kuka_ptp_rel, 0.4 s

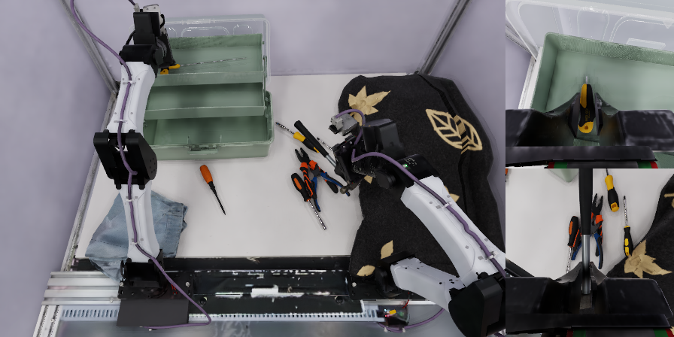R joints 19 61 52 -37 -11 -11, 263 -183 190, 58 41 -70, 58 -81 0, 12. L joints -2 131 138 -41 -11 -7, 611 313 256, 82 16 -56, 19 -98 0, 22. Camera -175 10 948, 50 4 -86, 1 -100 -4

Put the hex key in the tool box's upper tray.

R: GRIP(0.0)
L: PTP_REL {A1 0.02, A2 -0.07, A3 -0.20, A4 0.14, A5 0.01, A6 -0.04}
L: GRIP(0.0)
